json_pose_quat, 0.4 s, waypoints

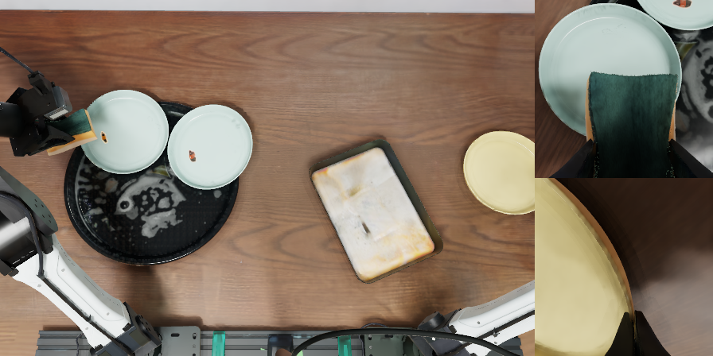R 280 -539 31, 23 22 -95, -68 -66 -32, 2. L 380 406 150, 23 -53 -82, -91 -41 1, 40. Camera 31 39 906, 32 -1 -95, 0 -100 1
{"right": {"position": [0.280, -0.539, 0.031], "rotation": [0.150, -0.908, 0.387, -0.063], "gripper": 0.002}, "left": {"position": [0.380, 0.406, 0.150], "rotation": [0.169, 0.802, -0.516, 0.250], "gripper": 0.040}}

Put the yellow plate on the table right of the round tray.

{"right": {"position": [0.279, -0.536, 0.025], "rotation": [0.159, -0.907, 0.386, -0.055], "gripper": 0.000}, "left": {"rotation": [0.169, 0.801, -0.517, 0.250], "gripper": 0.000}}
